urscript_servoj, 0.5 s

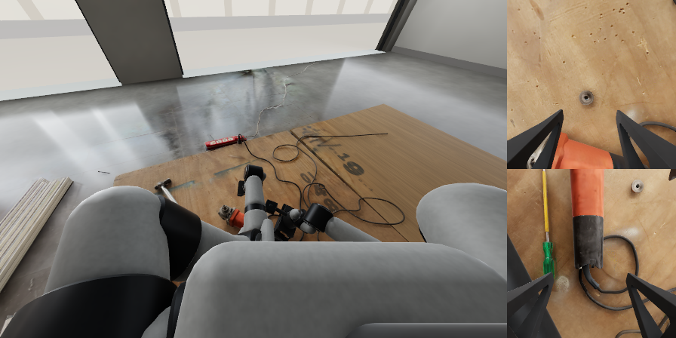R joints 7 45 -43 -131 -12 60 -30, 348 -50 137, 18 37 -91, 90 -43 1, 90. L joints 10 -30 1 -86 -47 67 -17, 531 65 98, 31 -3 -95, -7 -100 1, 64. Torso joints 39. Base. Camera 60 58 779, 69 -1 -73, 0 -100 2
servoj([0.1195, 0.7914, -0.7433, -2.2914, -0.2144, 1.0432, -0.5169]) # right
rq_move(0) # right
servoj([0.1759, -0.5270, 0.0091, -1.5072, -0.8176, 1.1628, -0.2898]) # left
rq_move(74) # left
set_torso([0.039])
set_base([0.000, 0.000, 0.0000])

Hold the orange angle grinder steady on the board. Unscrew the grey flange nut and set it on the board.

servoj([0.1862, -0.4996, -0.0171, -1.5380, -0.7909, 1.1883, -0.2803]) # left
rq_move(71) # left
set_base([0.000, 0.000, -0.0004])
